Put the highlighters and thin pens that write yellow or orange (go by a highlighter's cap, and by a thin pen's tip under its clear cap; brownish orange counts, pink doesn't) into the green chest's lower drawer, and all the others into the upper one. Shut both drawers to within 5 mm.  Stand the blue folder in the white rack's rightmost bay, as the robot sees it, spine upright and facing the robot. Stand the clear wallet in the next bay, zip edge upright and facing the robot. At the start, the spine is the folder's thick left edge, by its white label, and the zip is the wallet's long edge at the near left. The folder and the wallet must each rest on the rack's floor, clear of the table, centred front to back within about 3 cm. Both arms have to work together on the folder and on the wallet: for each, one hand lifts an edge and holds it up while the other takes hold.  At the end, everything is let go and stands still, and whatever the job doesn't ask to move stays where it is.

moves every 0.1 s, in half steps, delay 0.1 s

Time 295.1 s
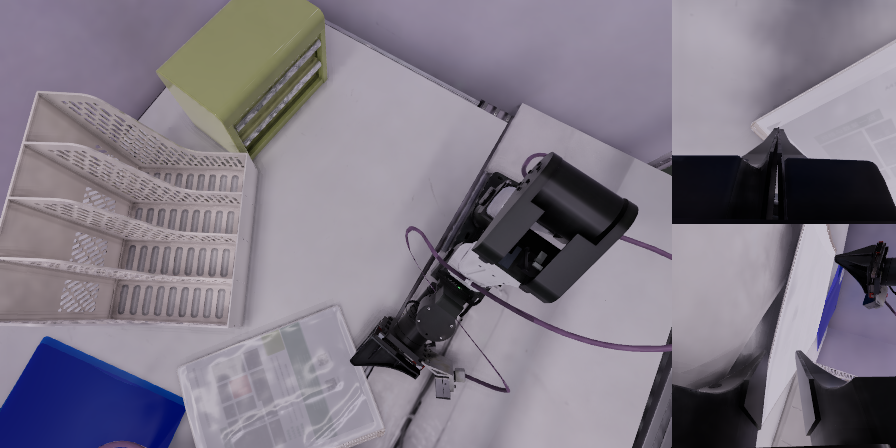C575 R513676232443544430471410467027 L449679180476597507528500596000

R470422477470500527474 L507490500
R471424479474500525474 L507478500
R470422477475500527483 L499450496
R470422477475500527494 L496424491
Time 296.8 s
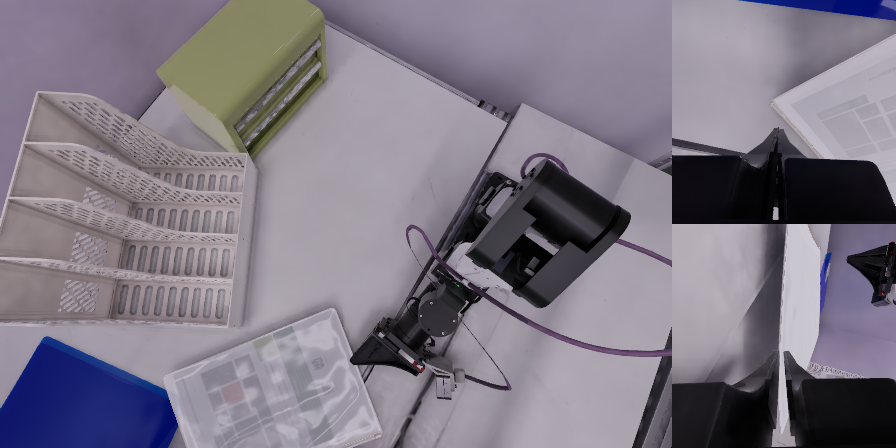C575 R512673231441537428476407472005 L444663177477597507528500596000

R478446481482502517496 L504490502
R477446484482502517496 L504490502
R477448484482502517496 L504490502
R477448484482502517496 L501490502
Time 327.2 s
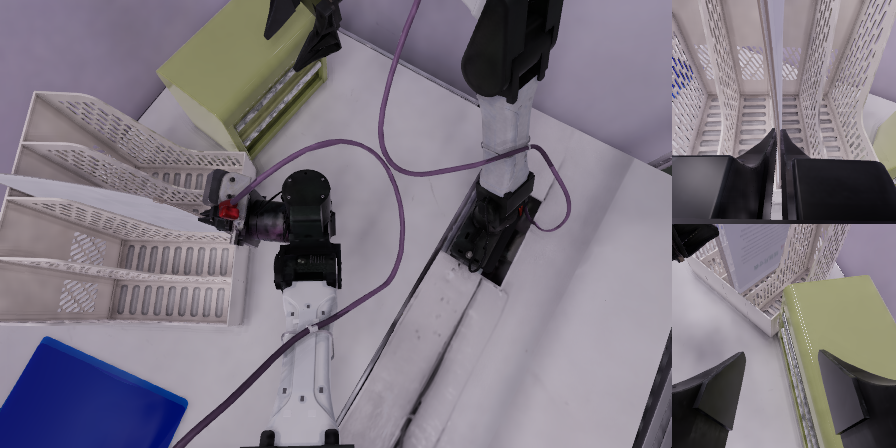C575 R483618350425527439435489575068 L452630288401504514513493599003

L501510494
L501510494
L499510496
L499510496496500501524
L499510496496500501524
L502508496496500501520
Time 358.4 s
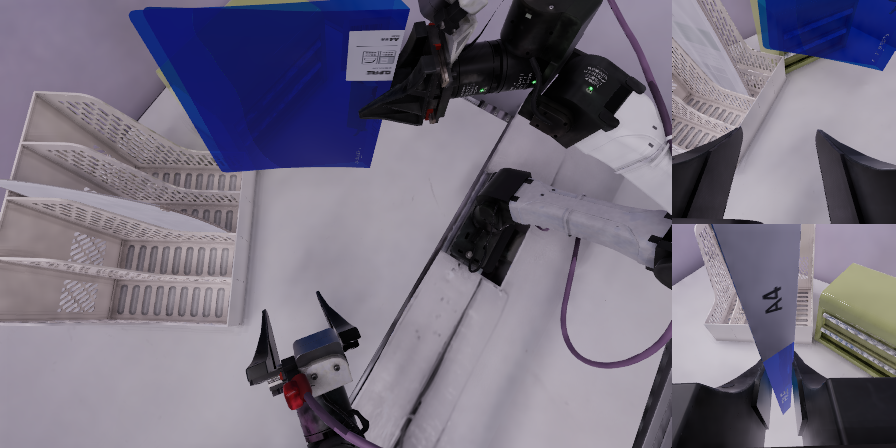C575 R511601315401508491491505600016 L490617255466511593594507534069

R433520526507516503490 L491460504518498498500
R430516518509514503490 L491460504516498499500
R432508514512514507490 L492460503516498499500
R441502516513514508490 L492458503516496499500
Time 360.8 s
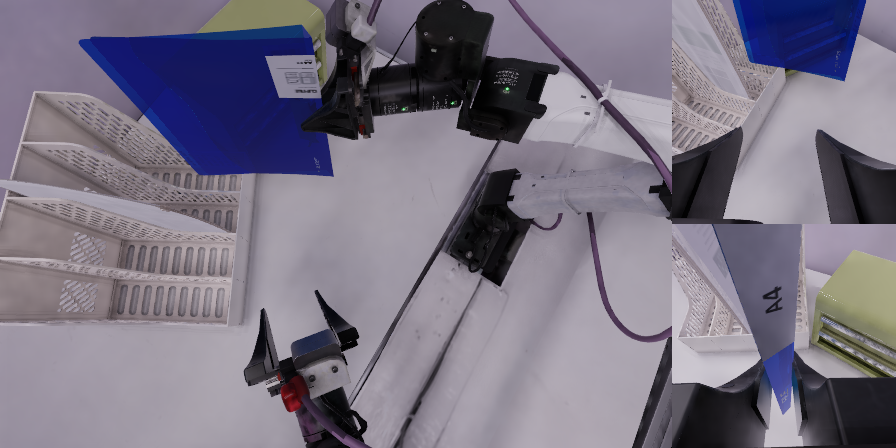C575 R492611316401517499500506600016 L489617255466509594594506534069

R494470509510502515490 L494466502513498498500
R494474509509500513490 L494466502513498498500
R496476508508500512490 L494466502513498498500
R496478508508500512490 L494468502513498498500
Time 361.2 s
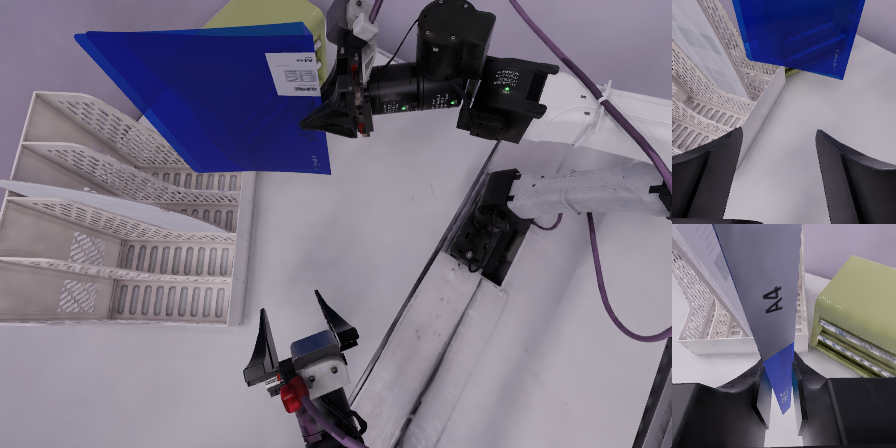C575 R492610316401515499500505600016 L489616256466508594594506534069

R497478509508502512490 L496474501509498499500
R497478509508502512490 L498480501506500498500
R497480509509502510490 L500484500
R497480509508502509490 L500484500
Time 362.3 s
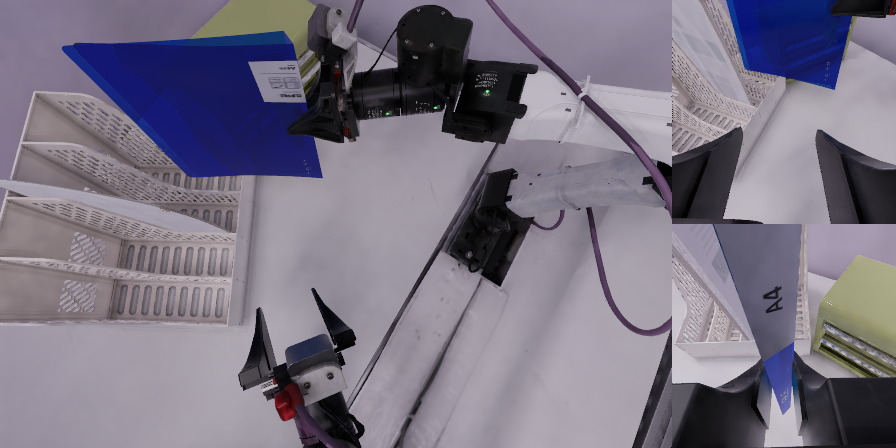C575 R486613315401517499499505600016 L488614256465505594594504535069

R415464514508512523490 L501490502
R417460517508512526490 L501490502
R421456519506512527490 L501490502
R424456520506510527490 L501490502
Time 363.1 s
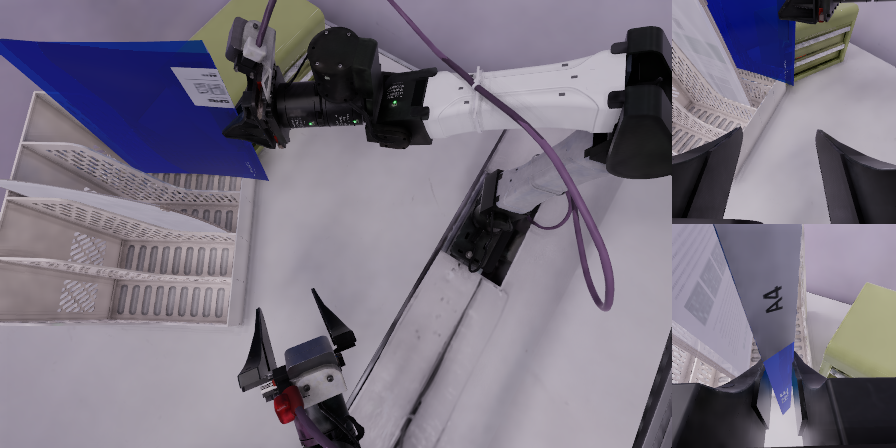C575 R463616317401513503504506600016 L488613256465505594594504535069

R466456511505504521490
R477456508505502521490
R483456507506502520490
R487460506505502518490
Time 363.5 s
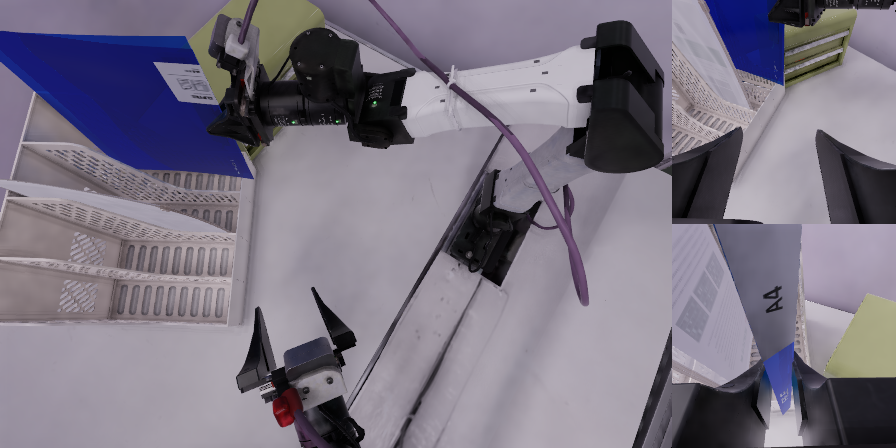C575 R458616318401510504505507600016 L488612256465504594594503535069

R487464506506502515490
R487464506506502515490
R487466506506502515490
R487466506506502515490
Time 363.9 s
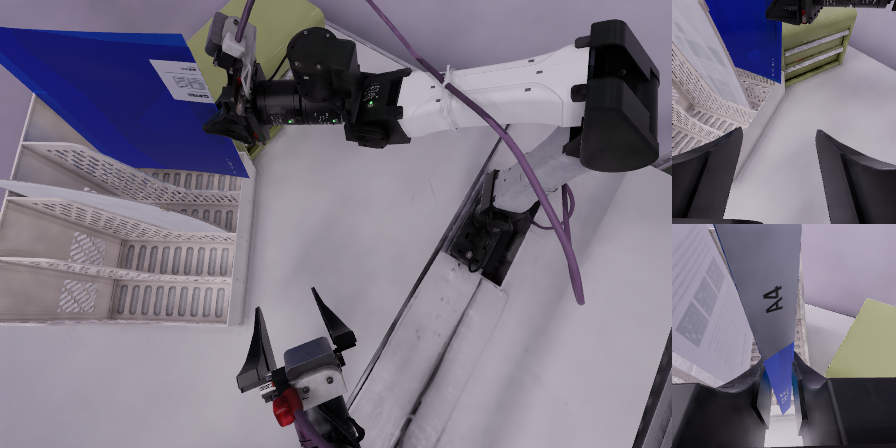C575 R456615318400509504505507600016 L488612256465504594594503535069

R487466506506502515490
R487466506506502515490
R487464506504502517490
R487466506504502517490
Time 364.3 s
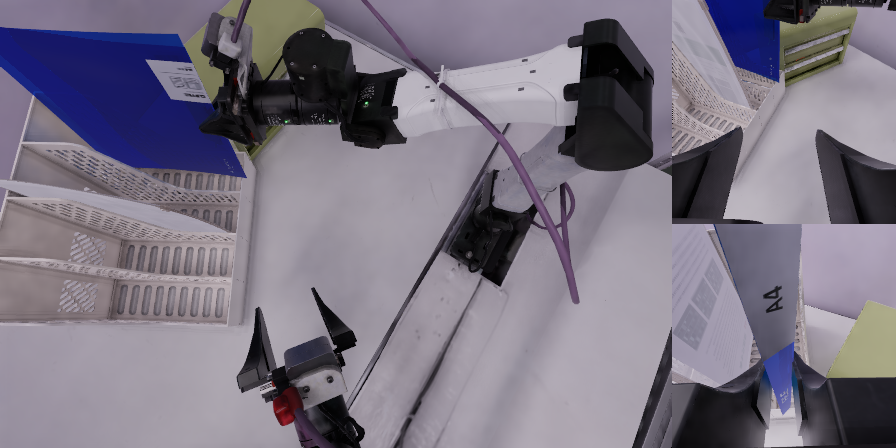C575 R455616319400509504505507600016 L488612256465504594594503535069

R492466506506502515490
R493466504506502515490
R496464505506502515490
R496464505505502514490
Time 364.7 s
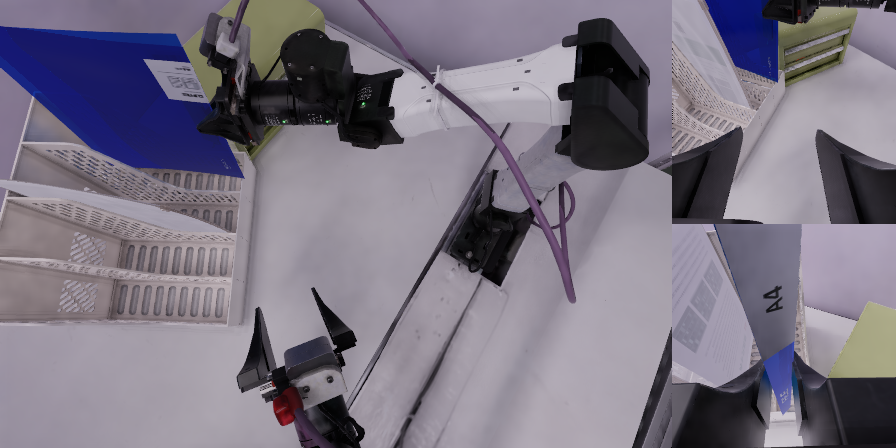C575 R454616319400508504505507600016 L488612256465504594594503535069

R496466505505502514490
R496466505505502514490
R496466505506502513490
R496466505506502513490
R496466505506502513490
R496470505506502513490
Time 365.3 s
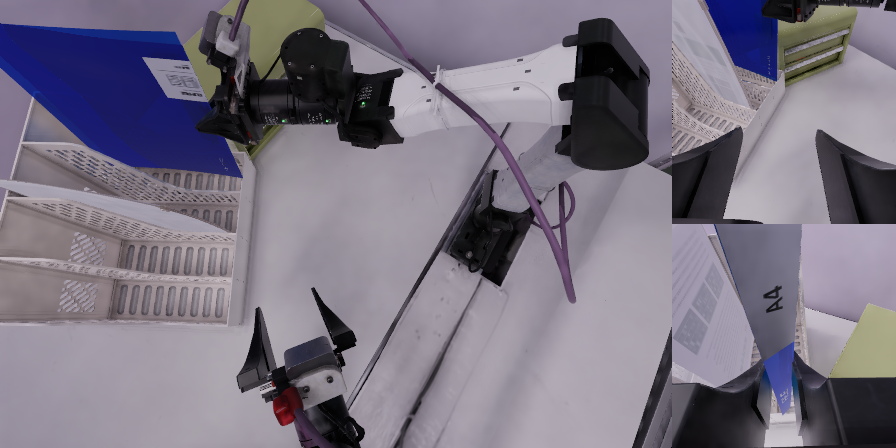C575 R454615319400507504505507600016 L488612256465504594594503535069

R496472505506502513490
R498472504505502511490
R498476504505500511490
R498478504504500509490
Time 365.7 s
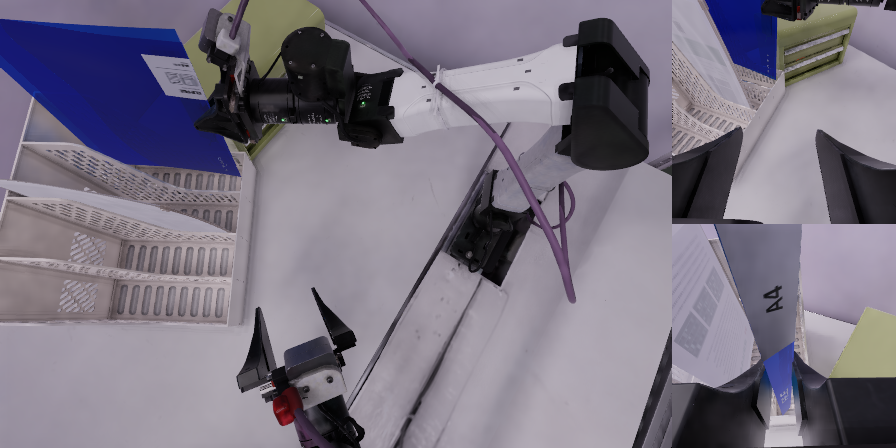C575 R454614319400506505505507600016 L488612256465504594594503535069

R498478504504500509490
R498478504504500509490
R498478504504500509490
R498478504504500509490
R498478504506500508490
R498478504504500509490
R498478504504500509490
R498480504504500509490
R499480503506500508490
R498480504506500508490
R498480504506500508490
R494478502504502509490
R487478499504504509490
R486482497506504508490
R487490499506504508490
R491494504504504507490
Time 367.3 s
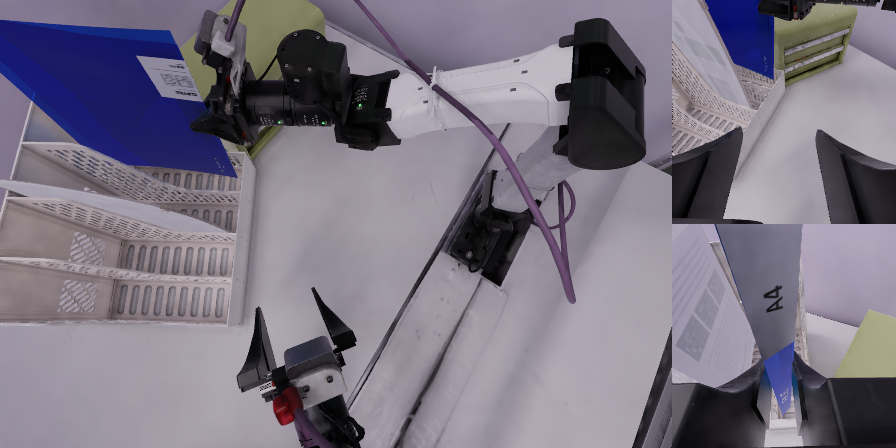C575 R453614318400506505506507600016 L488612256465504594594503535069

R493496507504506507490
R492498506504504507490
R492500506506504506490
R493500504506504506490
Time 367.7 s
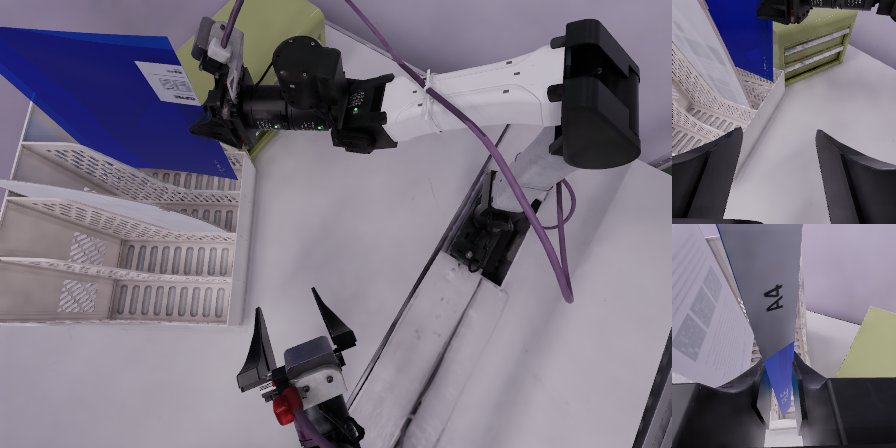C575 R452616318400507506507507600016 L488612256465504594594503535069

R493502504506504506490
R493502504506504506490
R494504506506502506490
R494506506506502506490
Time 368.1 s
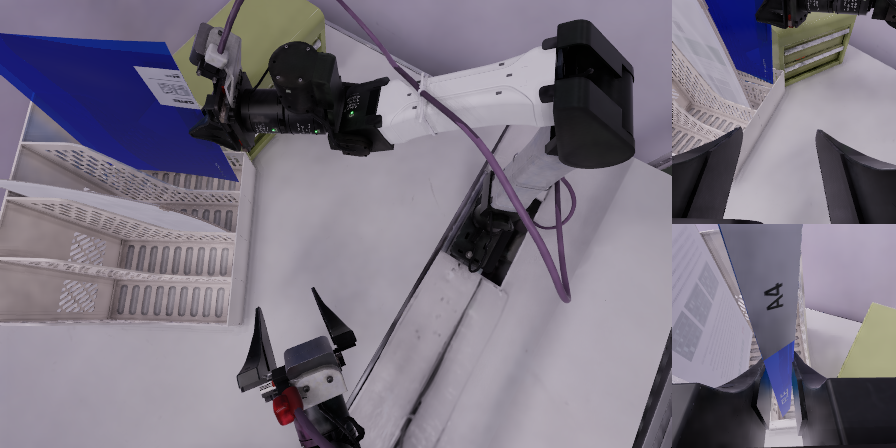C575 R451618318401508508508507599016 L488612256465504594594503535069

R496508505506502506490
R496510505506502506490
R496512505506502506490
R498516504507502503490
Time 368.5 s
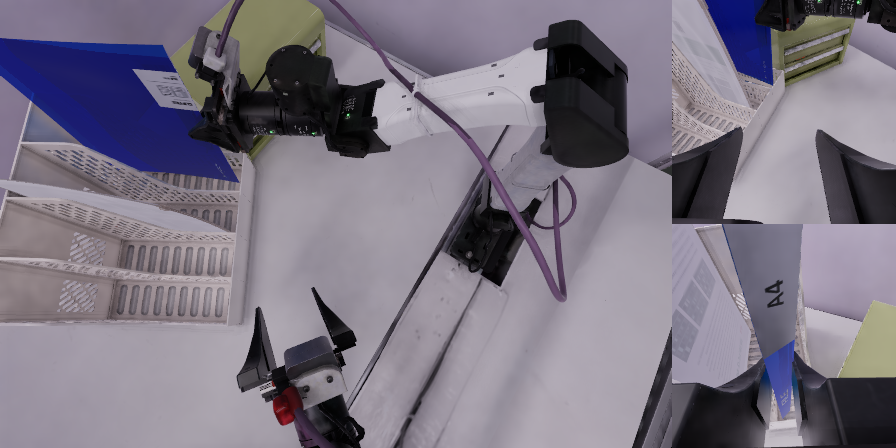C575 R450619318401508508509507599016 L488612256465504594594503535069

R499520503507502503490
R499522503506502501490
R501524502506502501490
R501526502506502501490
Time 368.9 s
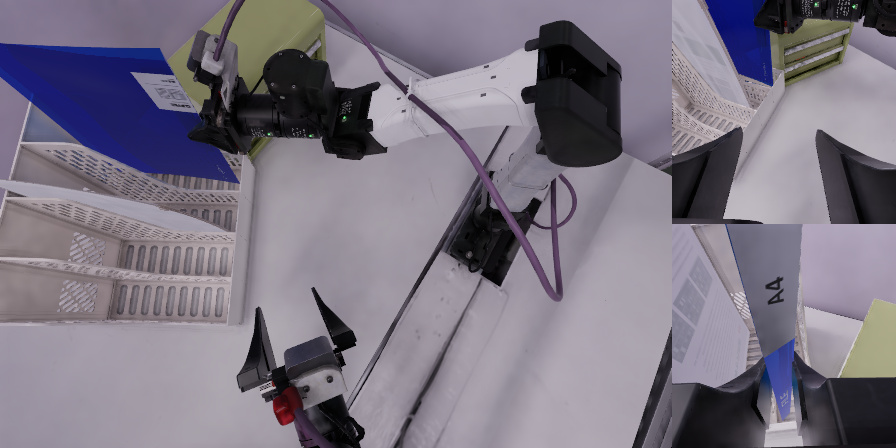C575 R449621318401509509509507599016 L488612256465504594594503535069

R502528503506502501490
R504532502506502501490
R504536502506502501490
R504538502506502498490
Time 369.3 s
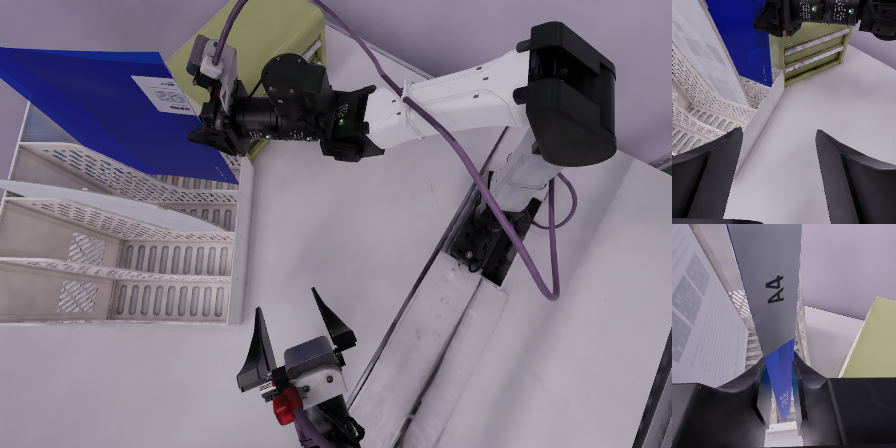C575 R448623318401508509510507599016 L488612256465504594594503535069

R507536503
R507536503
R507540503
R507540503
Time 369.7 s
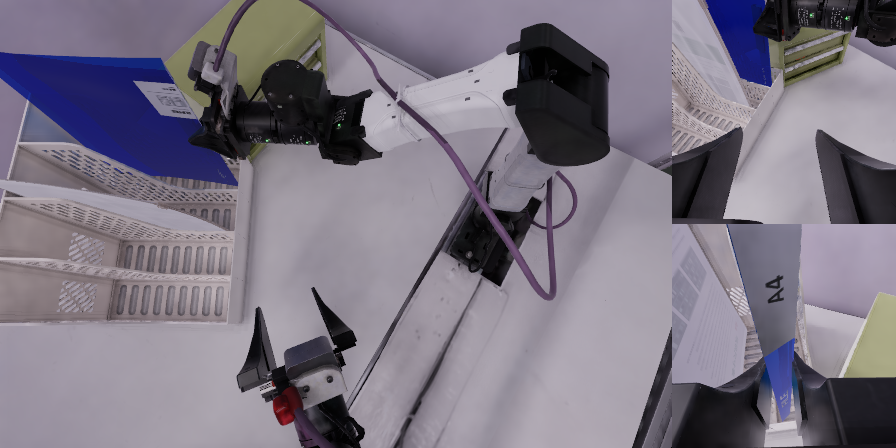C575 R448625318401509510510507599016 L488612256465504594594503535069

R507540503505500497490
R508540502505500497490
R508542502505500497490
R511544502505500497490
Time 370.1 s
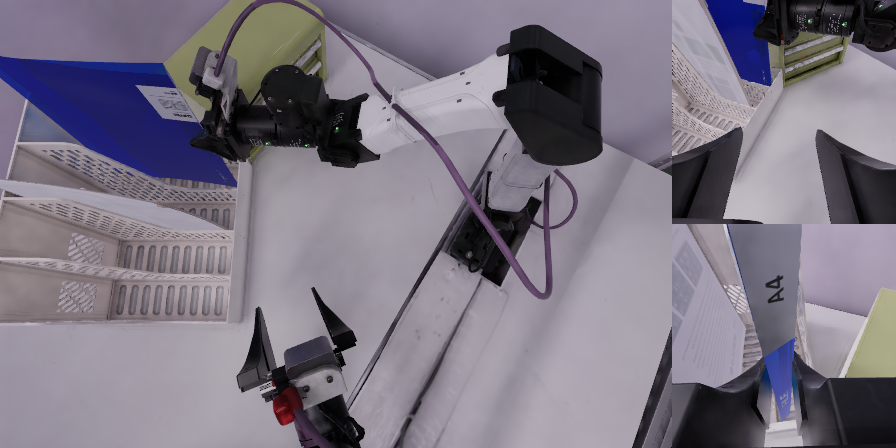C575 R447627319401509510510507599016 L488612256465504594594503535069

R511546502505500497490
R511546502506500494490
R508542502505500497490
R509538503505500497490
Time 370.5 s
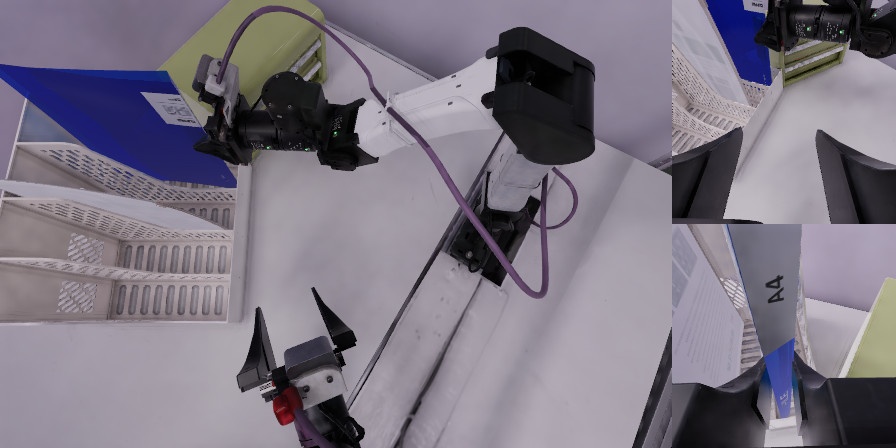C575 R447631319401510510510507599016 L488612256465504594594503535069

R511542502505500497490
R511546502506500494490
R513550501506500494490
R511546502506500494490
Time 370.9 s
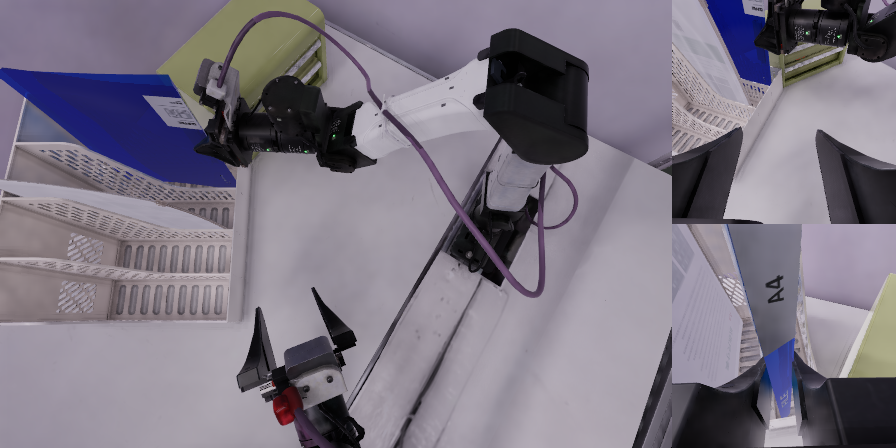C575 R447633319401510510510507599016 L488612256465504594594503535069

R513542501504500495490
R513536501504500495490
R514532500504500495490
R516532502504500495490
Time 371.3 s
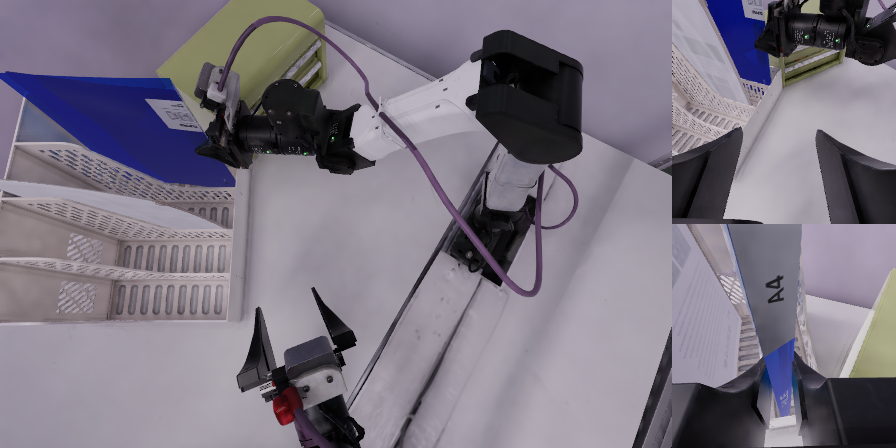C575 R447634319401510510510506599016 L488612256465504594594503535069

R514532500504500495490
R514532500504500495490
R513528501505500497490
R513528501505500497490
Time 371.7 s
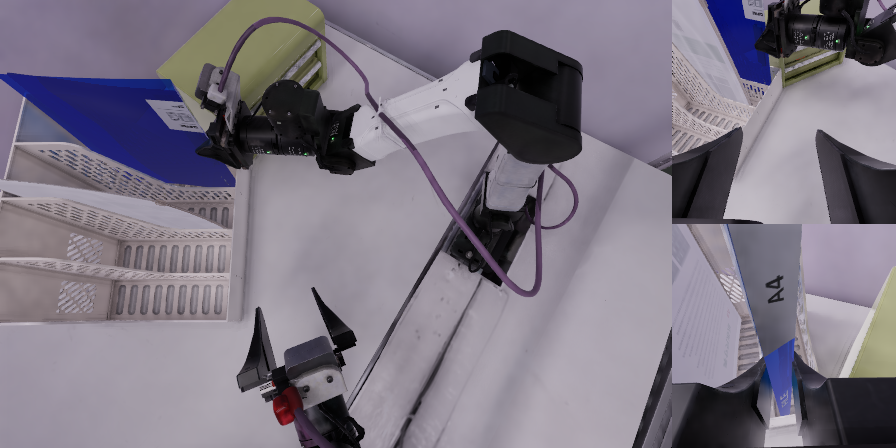C575 R447635319401510510510506599016 L488612256465504594594503535069

R513528501505500497490
R513528501504500495490
R513528501504500495490
R513524501
R511522502
R511522502504500495490
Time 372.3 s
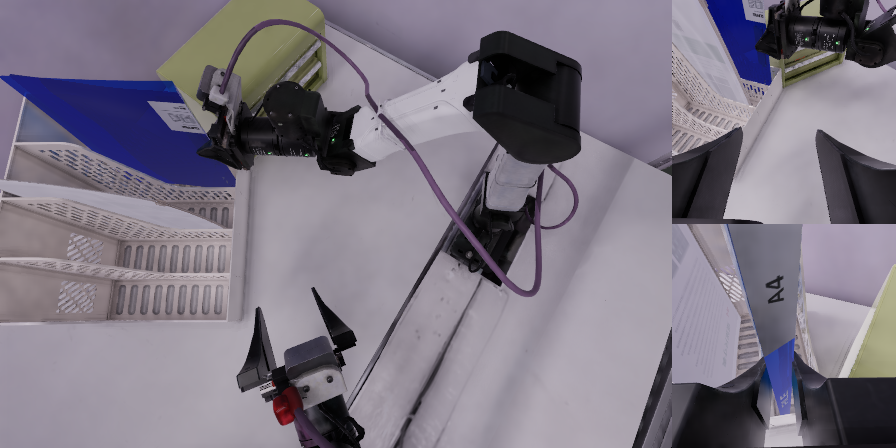C575 R447636319401510510510506599016 L488612256465504594594503535069

R511522502504500495490
R511522502
R511522502504500495490
R511522502504500495490
R511522502504500495490
R510520500
R508518502
R506516501
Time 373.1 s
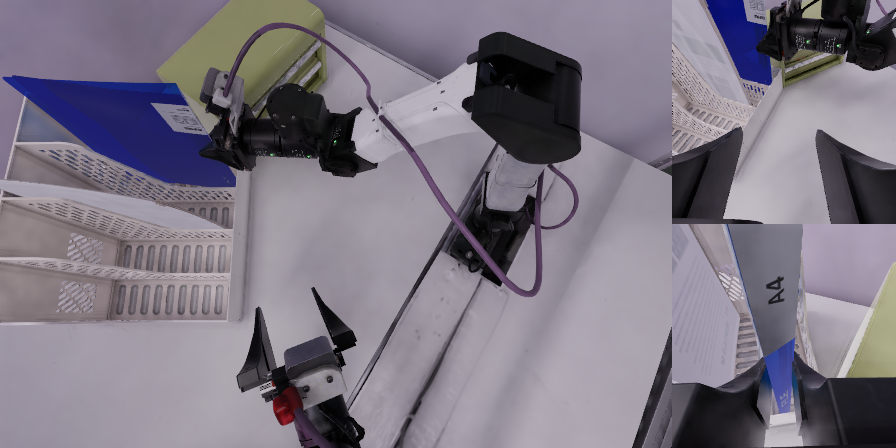C575 R448636319401510510510505599016 L488612256465504594594503535069

R506514501
R506514501
R506514501
R506518501
R506522501
R506526501
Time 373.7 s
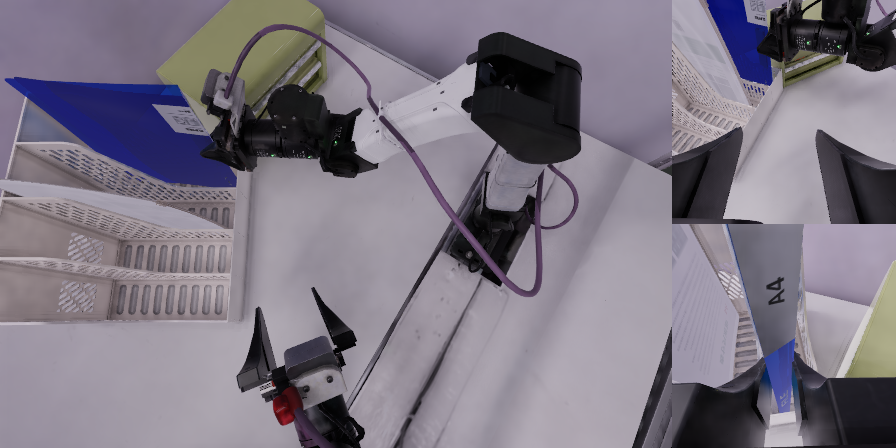C575 R448637319401510510510504599016 L488612256465504594594503535069

R504528502
R504530502
R504534502
R503536501498500494490
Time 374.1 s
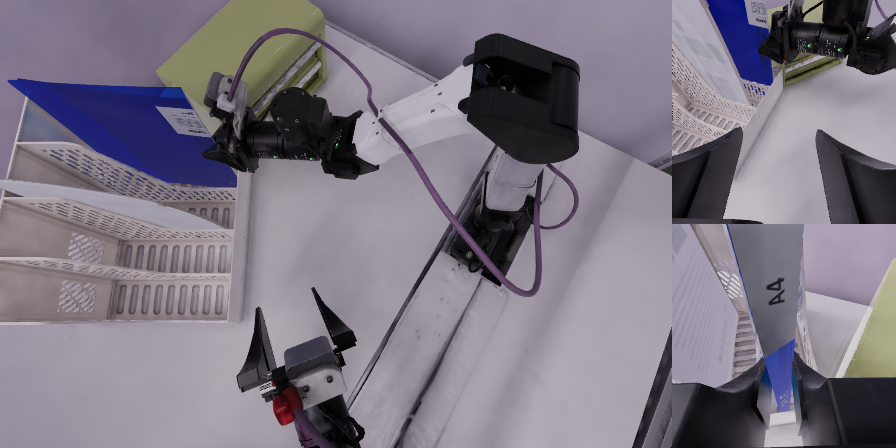C575 R448638319401509510510504599016 L488612256465504594594503535069

R503538501498500494490
R504538502497500492490
R500500500500500500490
hold
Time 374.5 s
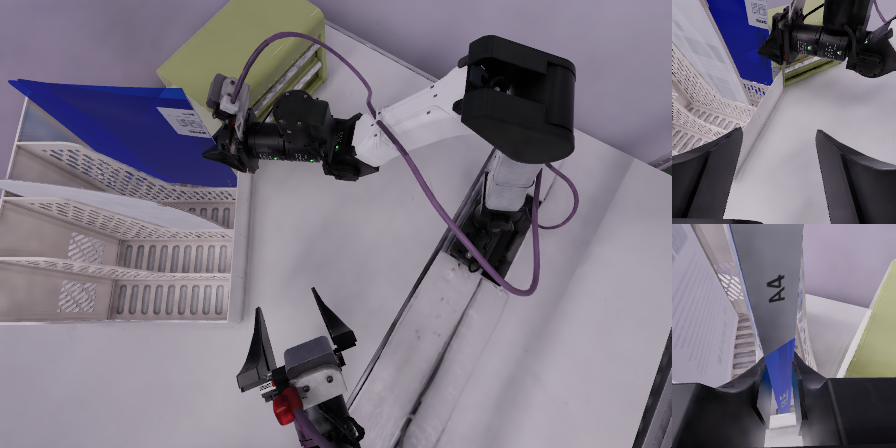C575 R448638319401507510510503599016 L488612256465504594594503535069

hold
hold
R500500500500500500523
R500498500500500500523
R509498499500500500519
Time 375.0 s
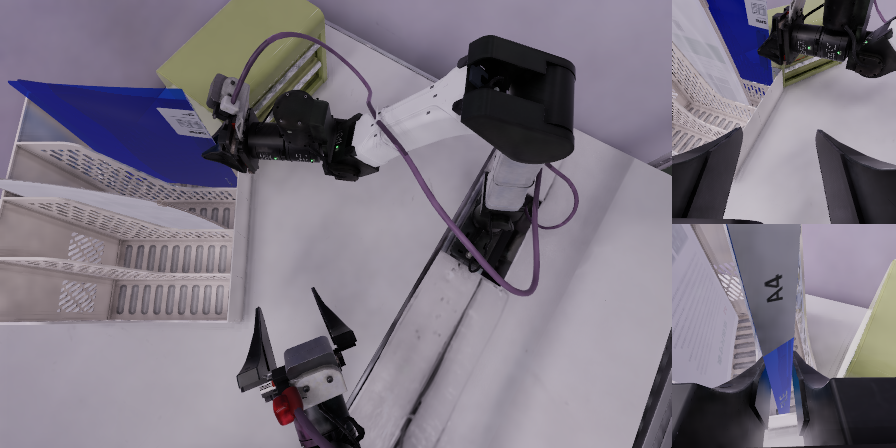C575 R448638319401507510510503599026 L488612256465504594594503535069

R516496499
R540494495
R560484493
R578466493
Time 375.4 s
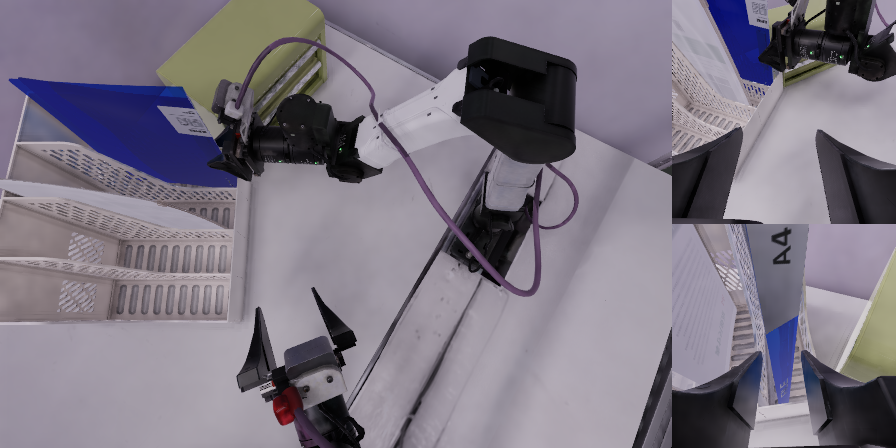C575 R451642318401510510510503599037 L488612256465504594594503535069

R583450494501500509500
R579450502500500507510
R574460506499500506510
R561472512498500501518
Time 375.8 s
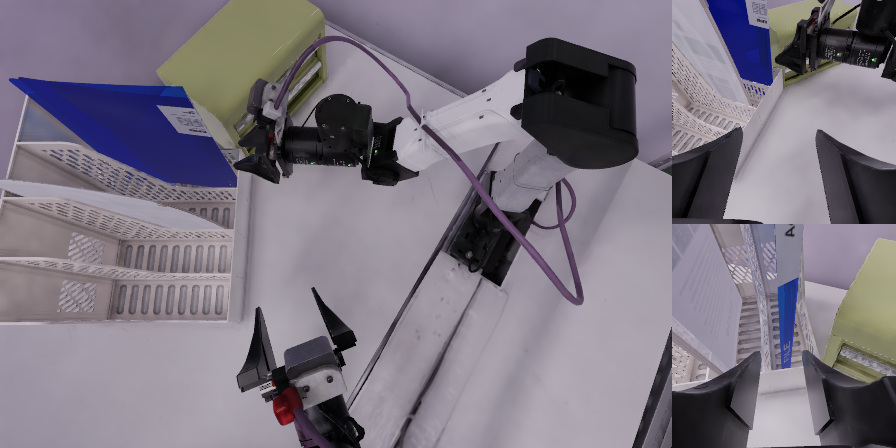C575 R464636317401507510510502599043 L488612256465504594594503535069

R554486512496500498511
R539496508497498495511
R529502504497498495505
R518508502497498495500
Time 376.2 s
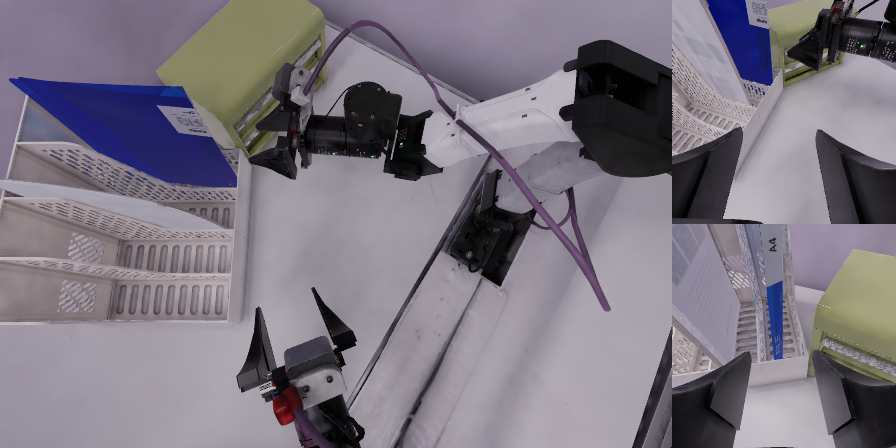C575 R471632319401504511511502599059 L488612256465504594594503535069

R512510499497498495500
R510508500497498495500
R508506502
R508504502
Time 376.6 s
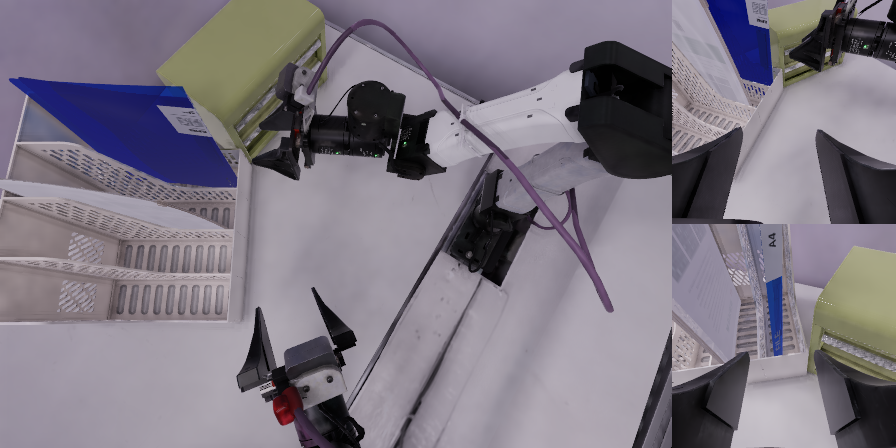C575 R472632319401505510511502599061 L488612256465504594594503535069

R508504502
R508502502
R507502500
R507502500
R507502503
R507502503
R507502503
R508500502
R508502502
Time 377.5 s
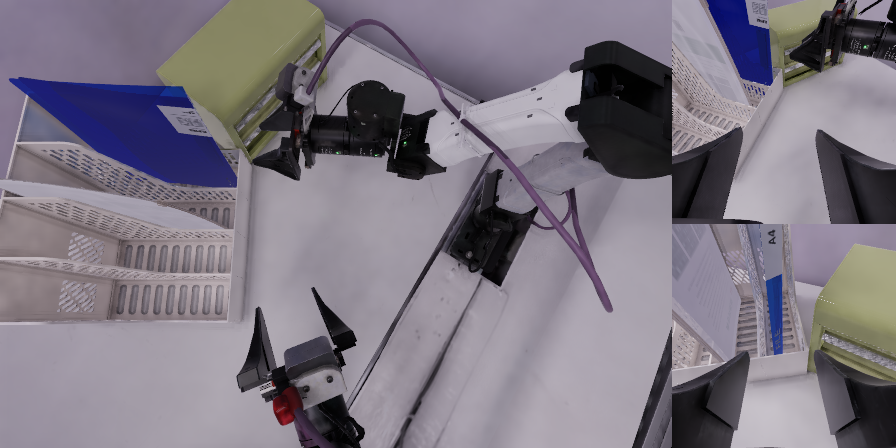C575 R472632319401506510510502599061 L488612256465504594594503535069

R506500501
R504502499
R504502499
R504502499
R504502499
R504502499
R504502499
R504502499
R504502499
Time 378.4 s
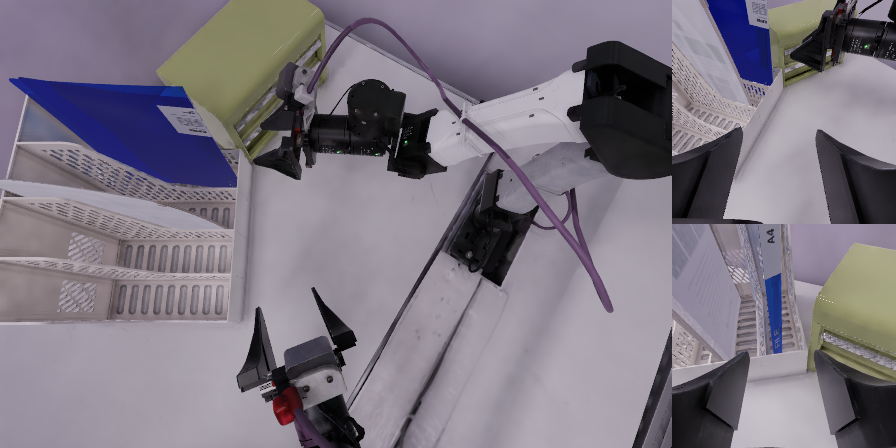C575 R472633319401506510510503599061 L488612256465504594594503535069

hold
hold
hold
hold
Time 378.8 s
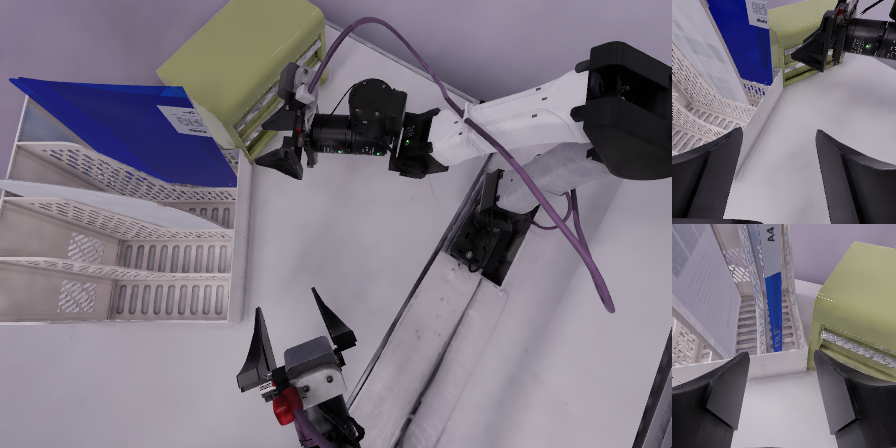C575 R473633319401507510510503599061 L488612256465504594594503535069

hold
hold
hold
hold
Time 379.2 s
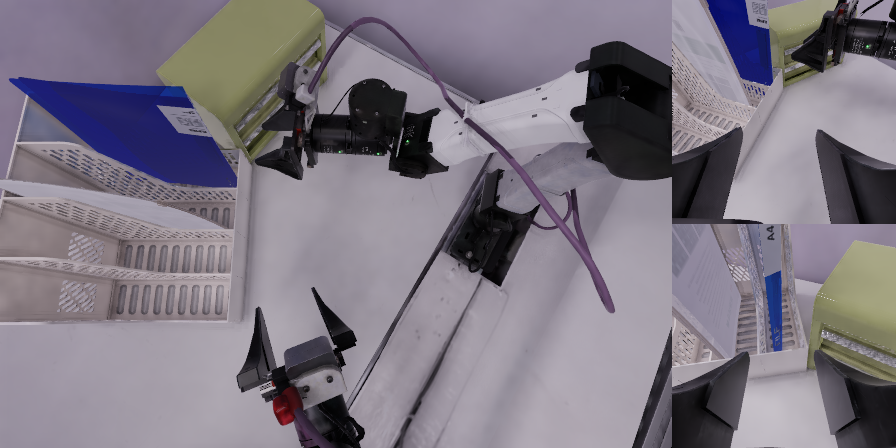C575 R473633319401507510510503599061 L488612256465504594594503535069

hold
hold
hold
hold
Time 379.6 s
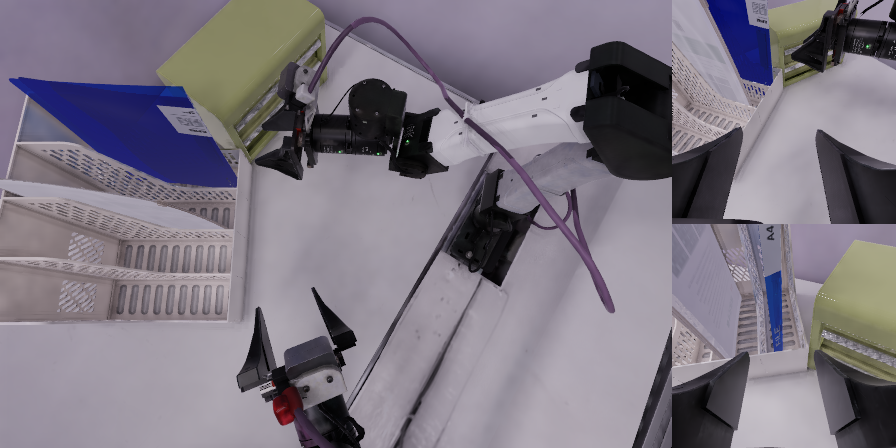C575 R473633319401507510510503599061 L488612256465504594594503535069

hold
hold
hold
hold
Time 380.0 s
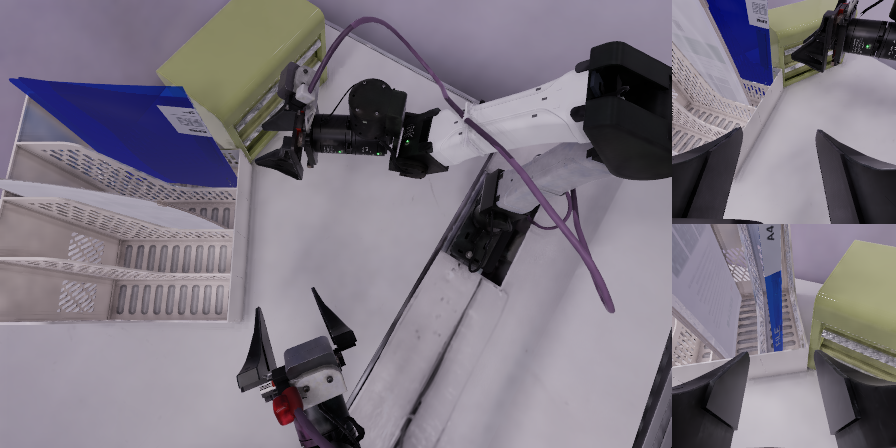C575 R473633319401507510510503599061 L488612256465504594594503535069

done
